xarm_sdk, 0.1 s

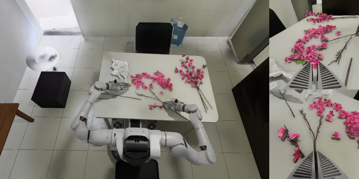R 428 -270 24, 46 52 -72, 81 -58 10, 4. L 577 81 80, 39 -74 -55, -91 -40 -11, 13. Camera -183 28 1367, 49 -1 -87, 3 -100 2
right.set_servo_cartesian([427.7, -270.2, 24.4, 172.3, -43.8, 59.7])
right.set_gripper_position(27)
left.set_servo_cartesian([577.4, 80.8, 80.1, -168.7, -56.1, -75.5])
left.set_gripper_position(92)

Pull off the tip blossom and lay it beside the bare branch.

right.set_servo_cartesian([427.7, -270.2, 24.4, 172.2, -43.8, 59.7])
right.set_gripper_position(0)
left.set_servo_cartesian([613.8, 167.5, 43.5, -169.7, -54.8, -67.2])
left.set_gripper_position(0)
